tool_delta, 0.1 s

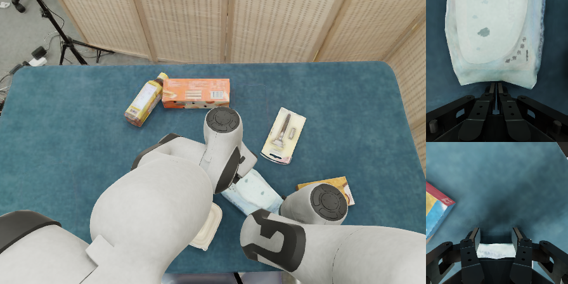R 198 841 97, -4 100 3, -66 0 -75, 46. L 32 840 245, 4 100 -3, -66 0 -75, 3. Camera 867, 0 93 37, 100 0 0

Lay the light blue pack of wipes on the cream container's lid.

R491499475500499500499 L509502475500500500499
